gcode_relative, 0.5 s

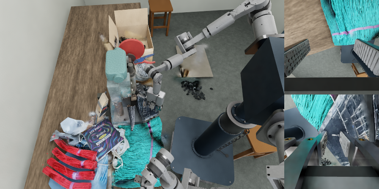R 425 7 22, 0 1 -100, 97 -24 0, 27. L 370 434 140, -2 -1 -100, -2 -100 1, 81. Camera 380 483 950, 13 -52 -85, -97 -24 -1

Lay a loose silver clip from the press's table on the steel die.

T1 G91 G1 X-1.1 Y-0.1 Z-8.6 A-0.2 B-0.1 C0.0 S29.5
